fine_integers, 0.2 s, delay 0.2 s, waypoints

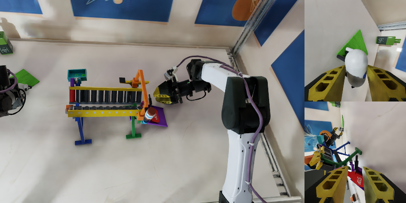R 419 -131 62, -9 92 -39, 4 -39 -92, 30. L 457 398 47, 68 30 -67, 65 18 74, 42. Camera -1 -2 699, 53 -14 -84, -8 -99 12
41924,-13137,6184,-19687,-969,595,2954,45715,39838,4689,14951,20671,9732,4190

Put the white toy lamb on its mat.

41843,-13132,6116,-19673,-1074,513,2856,48664,39951,6199,13804,19733,10434,3770
